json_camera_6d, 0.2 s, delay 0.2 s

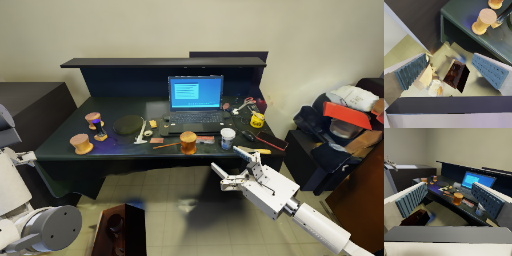R 88 81 466, -59 -41 69, 79 -48 39, 76. L -593 145 563, -35 42 84, 75 -41 52, 76. Base. Camera 676, 0 -79 -62
{"right": {"position": [0.088, 0.081, 0.466], "rotation": [-0.171, -0.775, -0.608, 0.786, -0.480, 0.390], "gripper": 0.076}, "left": {"position": [-0.593, 0.145, 0.563], "rotation": [-0.560, -0.810, 0.172, 0.750, -0.408, 0.520], "gripper": 0.076}, "base": [0.000, 0.000, 0.000]}

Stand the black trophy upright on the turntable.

{"right": {"position": [0.088, 0.081, 0.466], "rotation": [-0.171, -0.775, -0.608, 0.786, -0.479, 0.390], "gripper": 0.076}, "left": {"position": [-0.593, 0.145, 0.563], "rotation": [-0.560, -0.810, 0.172, 0.750, -0.408, 0.521], "gripper": 0.076}, "base": [0.019, -0.006, 0.000]}
